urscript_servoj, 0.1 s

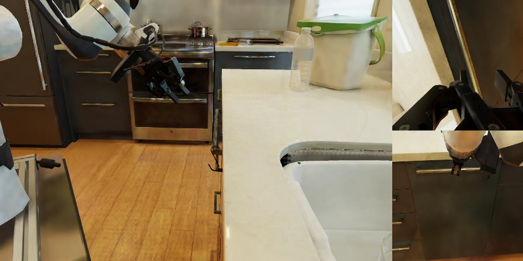R joints -58 -28 81 -152 -54 165 40, 479 116 21, 57 -41 -71, -40 62 -67, 40. Camera 141 -613 237, 44 82 -38, 88 -47 0
servoj([-1.0103, -0.4816, 1.4219, -2.6560, -0.9391, 2.8840, 0.6955])
rq_move(139)

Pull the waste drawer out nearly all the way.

servoj([-1.2822, -0.7861, 1.7059, -2.5528, -1.0541, 3.0240, 0.8916])
rq_move(152)
